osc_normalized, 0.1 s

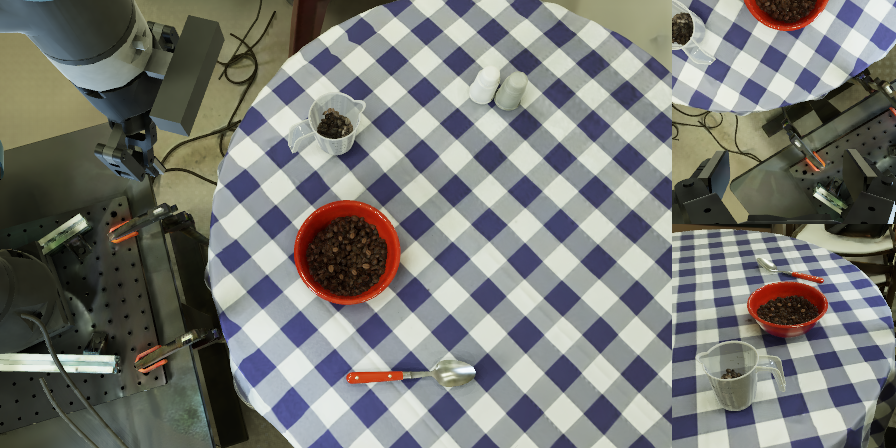R 342 -5 373, 1 -1 -100, -65 -76 0, 73. Camera 400 -304 935, 10 23 -97, 91 -42 0

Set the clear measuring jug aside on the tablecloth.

[0.136, 0.050, -0.130, 0.003, 0.006, 0.130, -0.29]
